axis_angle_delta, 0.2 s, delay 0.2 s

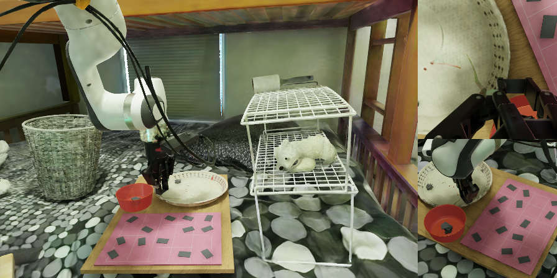R 515 262 81, 3 -1 -100, -88 -48 -2, 29. Camera 225 -512 488, 50 82 -29, 85 -53 -4

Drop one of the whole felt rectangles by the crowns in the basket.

position: 7.6 7.8 -2.7; rotation: 0.14 0.92 -0.38 2.2; gripper: 0.0
